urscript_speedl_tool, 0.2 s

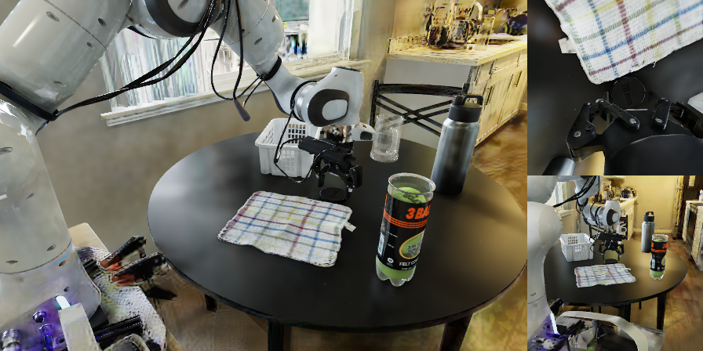R 191 474 812, -2 100 1, -69 -2 72, 88. Camera 490, -1 45 89, 100 2 0

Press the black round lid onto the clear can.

speedl(in_tool([-0.002, -0.001, 0.000, 0.00, 0.00, 0.01]), a=5)
rq_move(0)
